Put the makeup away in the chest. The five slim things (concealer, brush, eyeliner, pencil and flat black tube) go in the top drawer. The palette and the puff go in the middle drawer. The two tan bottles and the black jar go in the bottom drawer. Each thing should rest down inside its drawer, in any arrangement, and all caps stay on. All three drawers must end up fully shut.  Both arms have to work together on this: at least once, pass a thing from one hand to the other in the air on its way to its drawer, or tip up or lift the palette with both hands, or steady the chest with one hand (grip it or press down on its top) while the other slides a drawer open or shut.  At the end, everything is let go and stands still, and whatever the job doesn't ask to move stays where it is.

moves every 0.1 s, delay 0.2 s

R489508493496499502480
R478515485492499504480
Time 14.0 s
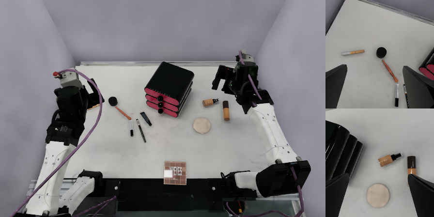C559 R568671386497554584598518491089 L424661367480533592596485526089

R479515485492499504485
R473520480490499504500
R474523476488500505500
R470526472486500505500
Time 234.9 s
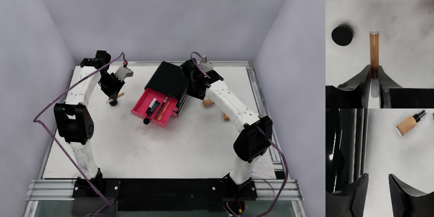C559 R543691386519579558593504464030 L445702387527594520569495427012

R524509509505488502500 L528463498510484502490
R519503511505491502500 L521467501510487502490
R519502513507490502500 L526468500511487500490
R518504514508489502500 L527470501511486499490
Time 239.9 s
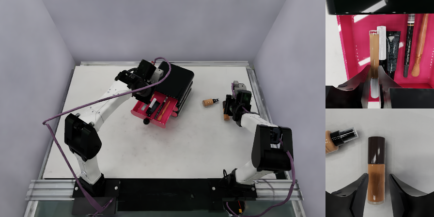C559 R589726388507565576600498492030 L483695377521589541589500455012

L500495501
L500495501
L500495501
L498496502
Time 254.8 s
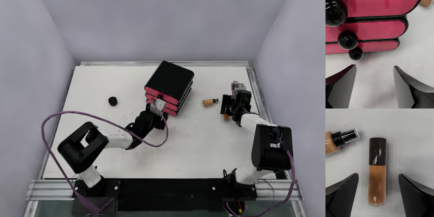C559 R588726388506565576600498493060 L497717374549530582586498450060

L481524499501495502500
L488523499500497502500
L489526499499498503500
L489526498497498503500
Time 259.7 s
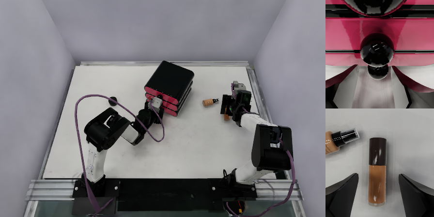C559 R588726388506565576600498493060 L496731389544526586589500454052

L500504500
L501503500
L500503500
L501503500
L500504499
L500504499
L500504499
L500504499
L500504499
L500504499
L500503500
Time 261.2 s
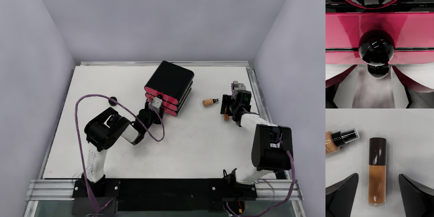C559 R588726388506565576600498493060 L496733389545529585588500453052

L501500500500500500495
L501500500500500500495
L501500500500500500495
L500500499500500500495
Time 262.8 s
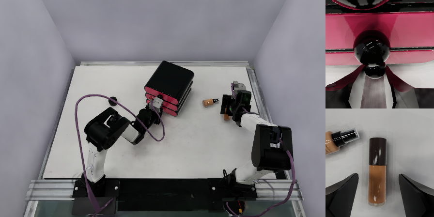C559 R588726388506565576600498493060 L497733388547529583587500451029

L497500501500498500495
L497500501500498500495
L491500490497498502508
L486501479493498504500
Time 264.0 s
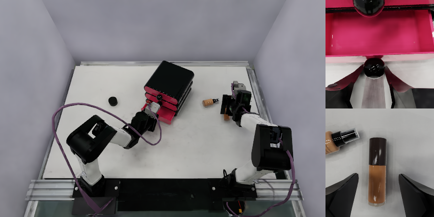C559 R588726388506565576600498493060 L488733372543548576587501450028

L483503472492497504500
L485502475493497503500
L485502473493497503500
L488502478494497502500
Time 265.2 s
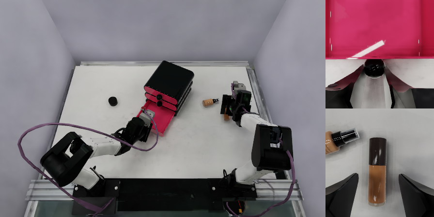C559 R588726388506565576600498493060 L480733357537564568588501452028

L495502489
L496502492
L497502493
L497502493
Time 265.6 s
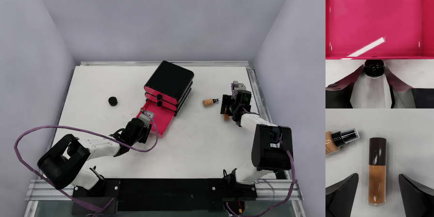C559 R588726388506565576600498493060 L479733355536565567588501452028

L497502493
L497502493
L497502493
L497502493
L497502494
L498502496
L498502497
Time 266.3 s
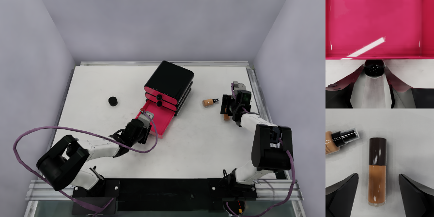C559 R588726388506565576600498493060 L479733354536565567588501452028

L498502498
L498502498
L498502498
L498502498
L498502498
L498502498
L498502498
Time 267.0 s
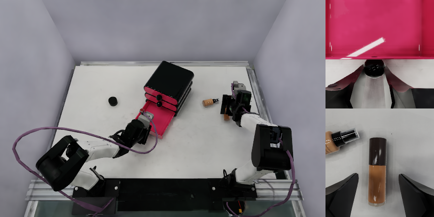C559 R588726388506565576600498493060 L479733354536564568588500453028

L498502499
L498501499
L498501499
L498502499
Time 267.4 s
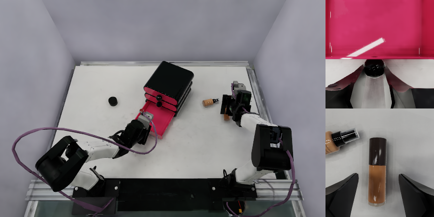C559 R588726388506565576600498493060 L479733354536564568588500453028

L499502499
hold
R499507504
R499512506500501500500 L499502500
R498516508 L499502500
R498515507
R498511506
R498508505
R498509503
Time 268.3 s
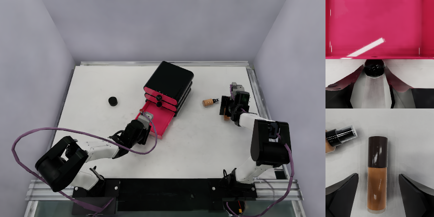C559 R588731389506566575600499493060 L479733354536564568588500453028

R498511501
R497512501
R497510500
R498507501
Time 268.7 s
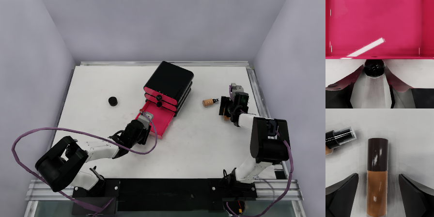C559 R588734390506565576600499493060 L479733354536564568588500453028

R498503501
R498502501
R498502500
R497503500
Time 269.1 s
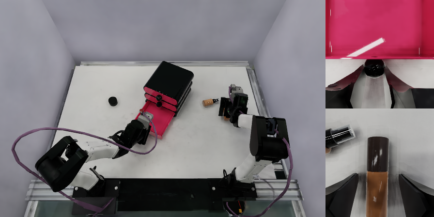C559 R588735390506565576600499493060 L479733354536564568588500453028

R497503499
R498503499
R498503499
R497503499
R497503499
R497503499
R497503499
R498503499
R498503499
R498503499
R499502500
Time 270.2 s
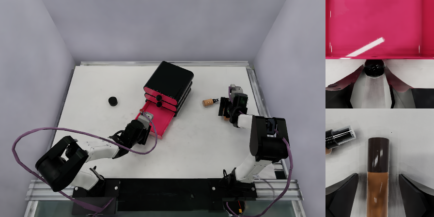C559 R588735390507565576600498493060 L479733354536564568588500453028

R499502500
R499502500
hold
hold
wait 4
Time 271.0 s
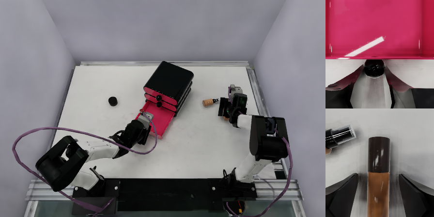C559 R588736390507565576600499492060 L479733354536564568588500453028

hold
R500500500500500500460 L500500499500500500530
R500500500499500500460 L500500499500500500530
R500500500500500500460 L501497501501500499522
R500500500500500500470 L504491505503500497500
R500500500500500500470 L506488507504500496500
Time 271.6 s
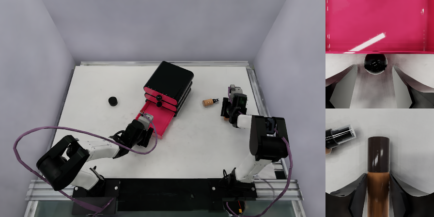C559 R588736390507565576600499492032 L477736352533569565588501453057

R500500499499500500470 L507487508505500496500
L509486508506500495500
R498488500 L506477503506500495500
R497476500 L503468498506500495500
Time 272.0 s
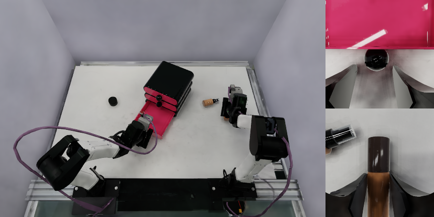C559 R588736390507565576600499492032 L476737351532570564588502453057

R486467498495501503490 L499457491506500495500
R475459498493501505490 L496448488507500495500
R465456498492502506490 L492452492504501500500
R461460493490503506490 L489458499502502505500
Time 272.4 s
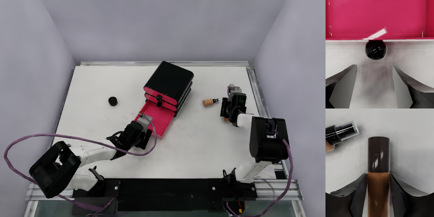C559 R584732389506569572600500492032 L475730347534569564588502452057

R471472488490504505490 L492468505501502506500
R473477482488506504490 L490475512499505510500
R473477479487507503490 L487478520498507512500
R474474482489506502490 L490478524499508511500
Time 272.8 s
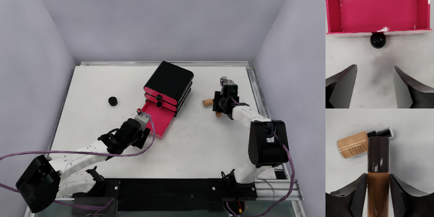C559 R571725387502577564600504492032 L471721346528574561586508450057

R470470482490505502490 L493480527498511511500
R471472478489506501490 L494484527496513511500
R474474476489506500490 L495484529496513510500
R472475474489506499490 L494484533495514508500
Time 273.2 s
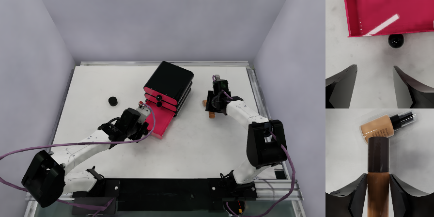C559 R561721384501582557599506489032 L467719352521581555582516445057

R473477471488507497490 L492485533495515507500
R474479471488507496490 L492485534495515506500
R474481469487507494490 L490487535494516505500
R475485467487507493490 L490488535494518504500
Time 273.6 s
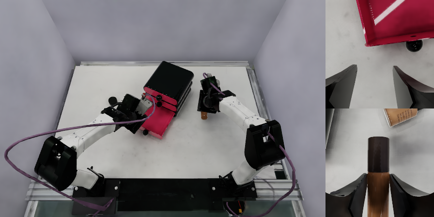C559 R549714378502587550599505487032 L462717362515588544575519436057

R478486466487507491490 L488489536494518502500
R477486466489507489490 L487490535494518500500
R477485467490508488490 L486490534494518499500
R478485468491508487490 L486491534494518498500
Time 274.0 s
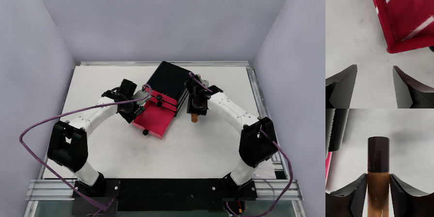C559 R537711370507591541599499485032 L457716372514593533565516426057

R478487470494509485490 L484492534495518496500
R479489472497509483490 L482493533496518495500
R481490474499510482490 L482494530496518494500
R481492481503510482490 L480494531497518492500
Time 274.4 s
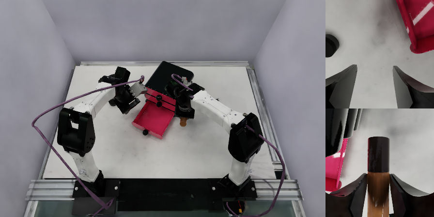C559 R523709363516592536598490482032 L450716382517596522556509417057

R482493488507511482490 L479494532498519490500
R489493493509511483490 L482495528499517490500
R492494500512511484490 L480497526501517489500
R496494506515511485490 L479499525502517488500
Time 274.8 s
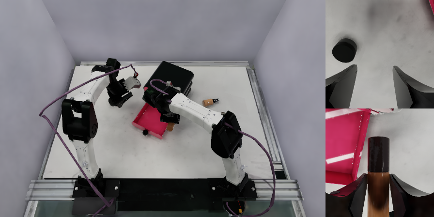C559 R509711360527588539595482476032 L441717392523596513545502411057

R498492511516510487490 L480499525503517487500
R498494515518509488490 L483511522504514488500
R499494516518508489490 L489520515504512489500
R501493517518507490490 L497524510504510490500
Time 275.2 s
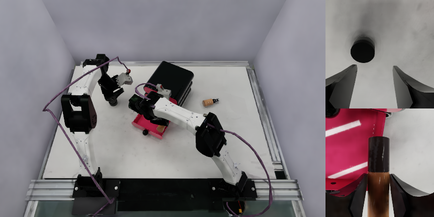C559 R501714362536580547591479465032 L432721400531595509535498406057

R505491513515506491490 L502518510505508491500
R510493512512504491490 L504511508505506492500
R513495511510503492490 L504504509505504494500
R513497511508502492490 L505499509505503494500
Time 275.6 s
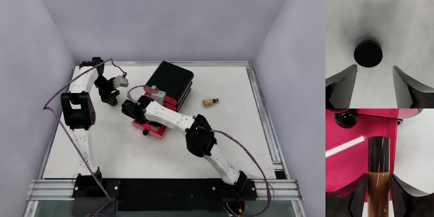C559 R497717366542572555588482457032 L430728400535593505528495404057

R512499511507502493490 L505498508505502494500
R512502509506501492490 L504497508505501494500
R512502508505501492490 L504496508505501495500
R513501508505501492490 L504496508505501495500
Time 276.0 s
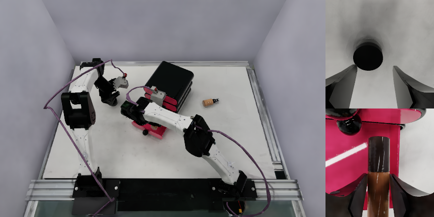C559 R496719368542569558588485454032 L430728400536593505527494404057

R513500508505501493490 L504496508505501495500
R513500508505501493490 L504496508505501495500
R513497506504501492490 L504496508505501495500
R513494505503500492490 L504496508505501495500
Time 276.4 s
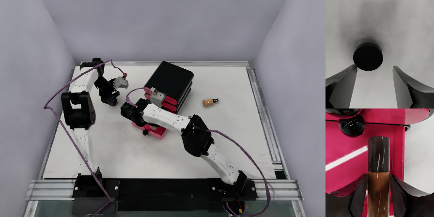C559 R496722369543568560587486453032 L430728400536593505527494404057

R514493504503500492490 L503496507505501495500
R514489504503500493490 L502497505504500496500
R514488504503500493490 L501497503502500498500
R514489503502500493490 L501497501
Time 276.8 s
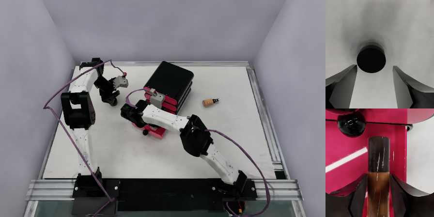C559 R496723370544567560587486453032 L430728402539592507526496404057

R515489503502500493490 L501496501
R514489503502500493490 L501496501
R515489502502500493490 L501496501
R515489502502500493490 L501496501
